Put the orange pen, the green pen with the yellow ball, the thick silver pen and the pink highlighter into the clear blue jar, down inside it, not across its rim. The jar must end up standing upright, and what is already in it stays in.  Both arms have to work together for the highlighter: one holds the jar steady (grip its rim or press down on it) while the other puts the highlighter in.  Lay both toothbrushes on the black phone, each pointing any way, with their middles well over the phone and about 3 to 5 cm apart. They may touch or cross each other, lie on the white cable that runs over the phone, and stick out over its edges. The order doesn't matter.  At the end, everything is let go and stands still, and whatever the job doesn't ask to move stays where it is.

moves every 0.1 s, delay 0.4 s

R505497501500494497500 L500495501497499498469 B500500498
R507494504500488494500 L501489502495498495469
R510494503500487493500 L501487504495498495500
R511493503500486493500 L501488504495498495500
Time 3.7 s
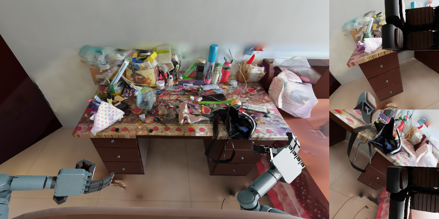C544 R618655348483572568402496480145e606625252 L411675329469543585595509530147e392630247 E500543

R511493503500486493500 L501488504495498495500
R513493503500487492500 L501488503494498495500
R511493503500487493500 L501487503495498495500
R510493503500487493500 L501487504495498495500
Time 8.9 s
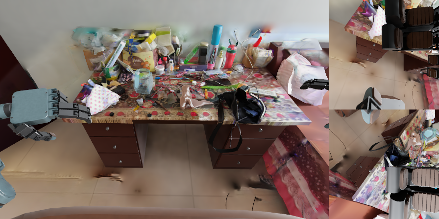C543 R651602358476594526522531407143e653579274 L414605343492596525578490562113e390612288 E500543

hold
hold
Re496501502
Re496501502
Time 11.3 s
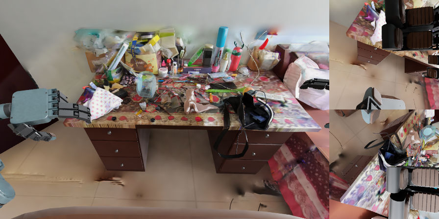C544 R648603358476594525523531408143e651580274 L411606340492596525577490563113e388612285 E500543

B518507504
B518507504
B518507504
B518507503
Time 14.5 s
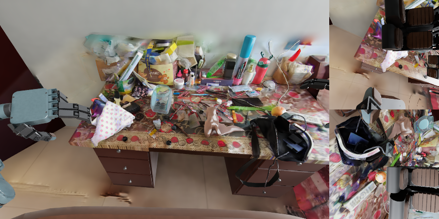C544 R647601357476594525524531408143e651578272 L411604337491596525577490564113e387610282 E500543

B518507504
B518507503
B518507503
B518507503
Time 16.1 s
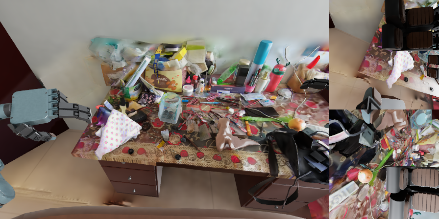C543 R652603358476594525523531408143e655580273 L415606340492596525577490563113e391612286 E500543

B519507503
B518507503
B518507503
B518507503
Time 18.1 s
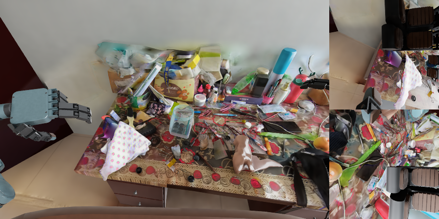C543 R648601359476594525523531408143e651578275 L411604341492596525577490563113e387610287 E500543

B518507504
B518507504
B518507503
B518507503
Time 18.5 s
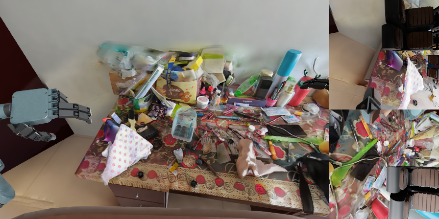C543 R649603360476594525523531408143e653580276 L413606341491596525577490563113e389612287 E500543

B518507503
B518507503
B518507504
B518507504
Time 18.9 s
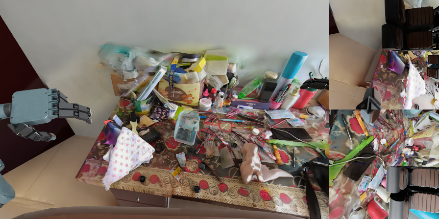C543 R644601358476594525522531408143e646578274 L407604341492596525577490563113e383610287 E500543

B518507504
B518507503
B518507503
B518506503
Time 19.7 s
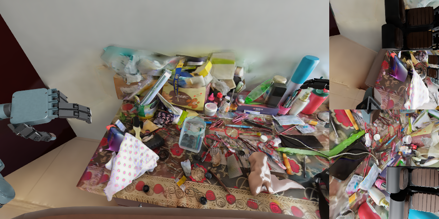C543 R648602365476594525523531408143e651579280 L412605347492596525577490563113e388611292 E500543

hold
hold
E390530
E390530
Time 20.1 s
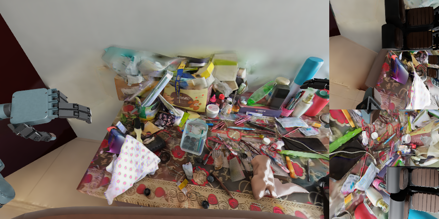C544 R647602356476594526522531407143e650579272 L411605340492596525578490562113e386612286 E498544

E433513
E484501
hold
hold
R496499505501501500500e497502501
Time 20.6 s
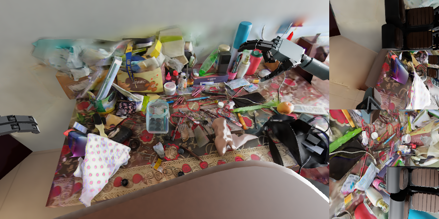C549 R604602403469594516551531420143e634580324 L385606311484596521553490584113e380612251 E481549

R484495519505504501500e487506505
R469490534511507502500e475511508
R455483543514509504500e465515510
R444475545515511506500e455520509
R436470542515513508500e446523505
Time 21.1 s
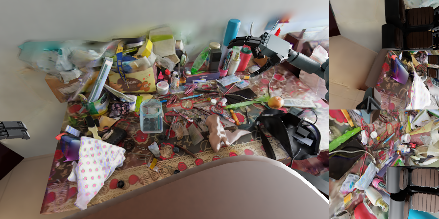C549 R593601411468593517554533422144e627580332 L382606304483596520548490587113e380612245 E478549

R432464534515513511500e443522500
R434462523512512513500e444519495
R439462513509512514500e445518490
R447466504506510514500e449516486
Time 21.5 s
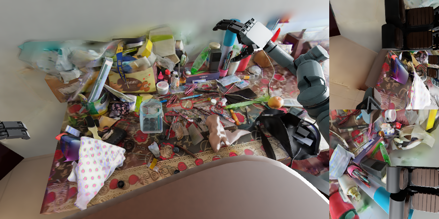C549 R574592431468584543538553424143e611586336 L382606304483596520548490587113e380612244 E478549

R457472497503508513500e457512485
R470480495501506510500e468509486
R482490495500503506500e482505491
R493497498e494502497
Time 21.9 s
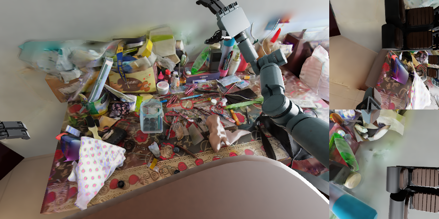C549 R549575441465568564511571430143e588594334 L382606304483596520548490587113e380612244 E478549

R498500499
hold
hold
hold
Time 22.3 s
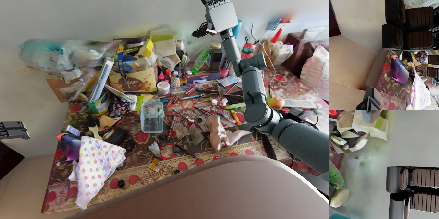C549 R538567440461562568497573432143e576598330 L382606304483596520548490587113e380612244 E478549

hold
R504504502500501500500e502502500
R515513505498504499500e505508496
R530526507495509498500e508517490
R544536507494514496500e511525484
R554544503493516495500e516530478
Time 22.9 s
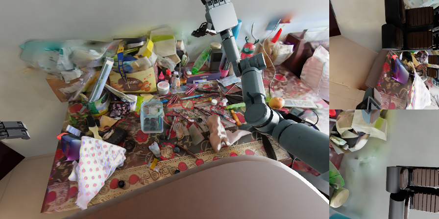C549 R538567440462562568497573432143e576598329 L382606304483596520548490587113e380612244 E478549

R560547497492517495500e520533473
R562548488491518494500e523535466
R560547478491517494500e527535460
R553544469491515494500e530532455
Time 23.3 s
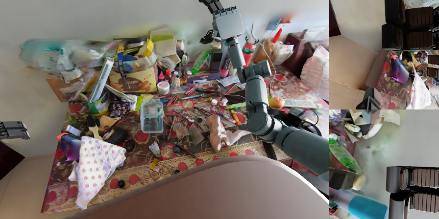C549 R553579442475568568488568428143e580606324 L382606304483596520548490587113e380612245 E478549

R543542461491513493500e533527451
R532540454490510494500e535522447
R520539448489507496500e535516445
R509537443488504496500e536509445
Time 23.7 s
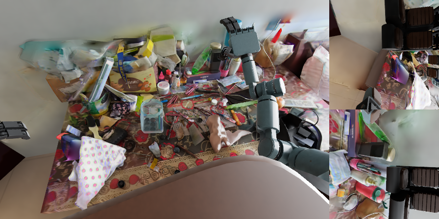C549 R579598435497578562473559424143e590619309 L382606304483596520548490587113e380612245 E478549

R499539440486501497500e535502446
R493538439485499497500e532497450
R488536440485498499500e530492455
R486533440485497499500e527489460
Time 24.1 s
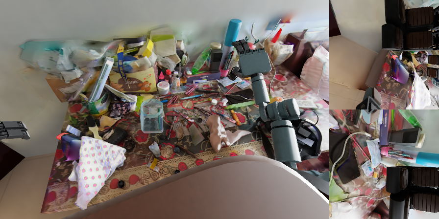C549 R590614415511587549466549420143e604627286 L382606304483596520548490587113e380612245 E478549

R486529444486497498500e523488466
R488524452488497500500e518488473
R491517464491497499500e513491481
R495511479495499499500e507495490
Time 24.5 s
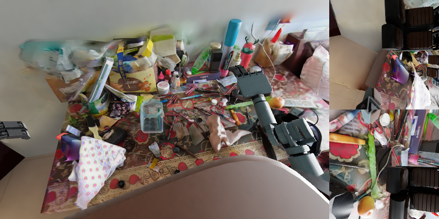C549 R586630389513595528468531411143e617626266 L382606304483596520548490587113e380612245 E478549

R498504493e503498497
R500501499
hold
hold
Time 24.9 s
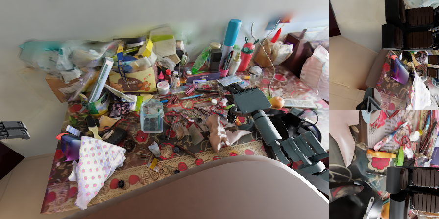C549 R581639371513598513471517406143e623621255 L382606304483596520548490587113e380612245 E478549

hold
R500501500500500500460
R500502500500500500460
R500508501500499500460
R501513503500499500460
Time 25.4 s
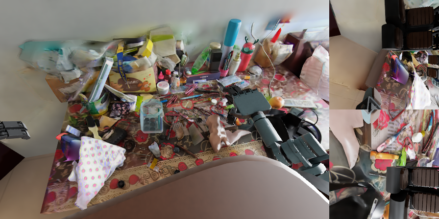C549 R581639370513598513471516406143e624621255 L382606304483596520548490587113e380612244 E478549

R503515503499500500474
R503514503499500500485
R502510502
R501510502
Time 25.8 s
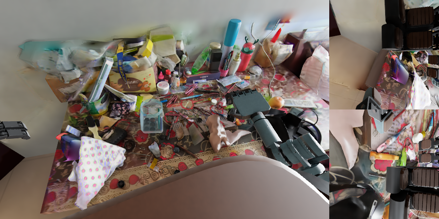C549 R581641371513598513472516405064e624621254 L382606304483596520548490587113e380612244 E478549

R502513503
R503514504
R503515504
R501511502
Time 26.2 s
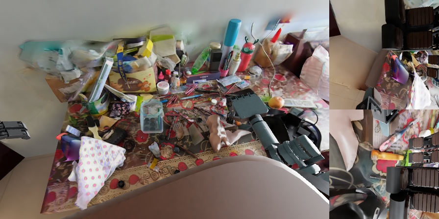C549 R582647372513598512473515405039e621622253 L382606304483596520548490587113e380612244 E478549

R500511501
R500513500
R500511499
R500507500
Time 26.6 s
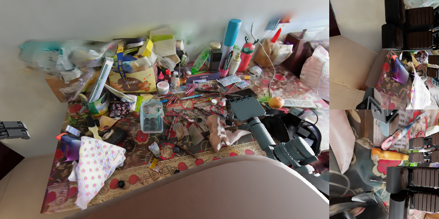C549 R583652373513598512472515405039e617623253 L382606304483596520548490587113e380612244 E478549

R501505500
R500505501500500500491
R499505502500500500492
R499504503500500500487
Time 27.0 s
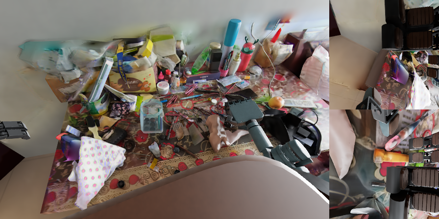C549 R583656373513598512472515405039e612624252 L382606304483596520548490587113e380612244 E478549

R499504503500500500491
R500503505500500500492
R501503506500500500494
R500502503
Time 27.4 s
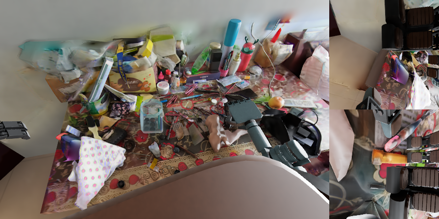C549 R583657374513598513473516405027e610625252 L382606304483596520548490587113e380612244 E478549

hold
R500495500
R500489500
R500487500
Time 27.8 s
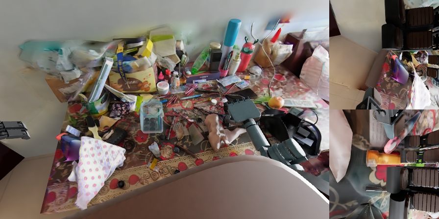C549 R582657376512598513473516405014e610625254 L382606304483596520548490587113e380612244 E478549

R500486500
R500486500
R500486500
R500486500
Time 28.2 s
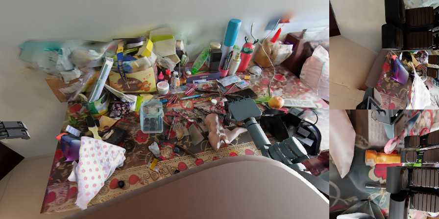C549 R583655376513598513472516405014e613625255 L382606304483596520548490587113e380612244 E478549

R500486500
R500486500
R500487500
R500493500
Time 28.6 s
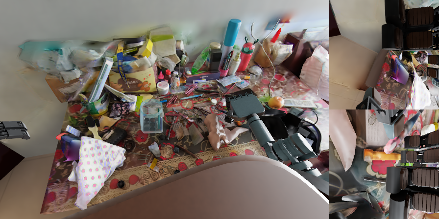C549 R583649376512598512472515405014e620623257 L382606304483596520548490587113e380612244 E478549

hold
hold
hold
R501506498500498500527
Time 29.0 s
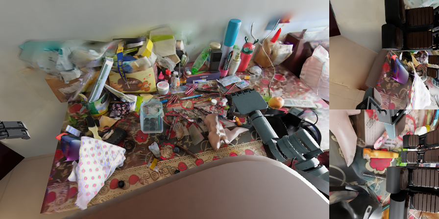C549 R583644376513598512472515405012e625622259 L382606304483596520548490587113e380612245 E478549

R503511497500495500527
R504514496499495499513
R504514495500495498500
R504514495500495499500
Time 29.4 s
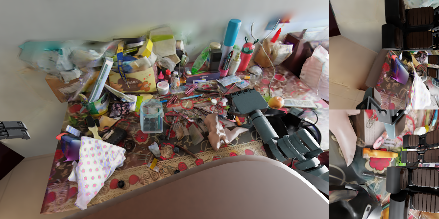C549 R582644376512598513473516405019e625621259 L382606304483596520548490587113e380612244 E478549

R504515495499495499500
R503512497499496499500
R502512499
R501514500
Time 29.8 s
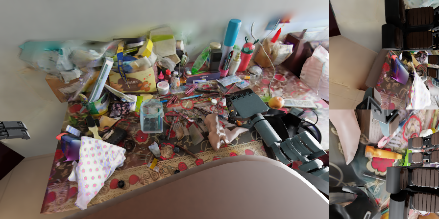C549 R584649374512598514481516403038e628620257 L382606304483596520548490587113e380612245 E478549

R501511499
R501506500
R500504500
R499505501500500500492
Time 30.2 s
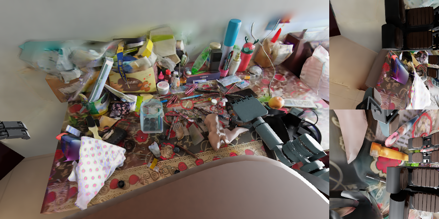C549 R585654373513598514486515402038e628619256 L382606304483596520548490587113e380612245 E478549

R499505502500500500493
R499504502500500500489
R499503502500500500491
R500503504500500500492
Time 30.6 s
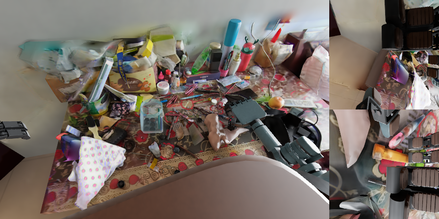C549 R584656373512598514486516402035e625620255 L382606304483596520548490587113e380612244 E478549

R500503505500500500495
R500502503
hold
R500495500
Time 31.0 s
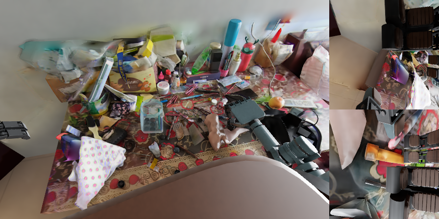C549 R584657374512598514486516402018e623621256 L382606304483596520548490587113e380612245 E478549

R500489500
R500487500
R500487500
R500486500
